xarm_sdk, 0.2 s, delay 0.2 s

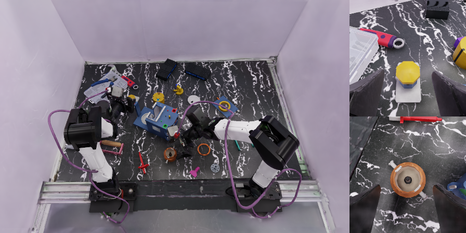R 168 42 70, -30 81 -50, 94 34 -1, 75. L 441 276 82, 93 -34 -12, -35 -94 -1, 66. Camera -178 29 962, 50 1 -87, -1 -100 -1
right.set_servo_cartesian([168.5, 42.3, 69.6, -178.4, -60.2, 108.6])
right.set_gripper_position(741)
left.set_servo_cartesian([441.2, 275.8, 81.8, -174.7, -83.1, -25.5])
left.set_gripper_position(649)

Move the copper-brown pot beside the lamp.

right.set_servo_cartesian([166.0, 52.3, 48.8, -179.2, -60.1, 109.2])
right.set_gripper_position(747)
left.set_gripper_position(651)
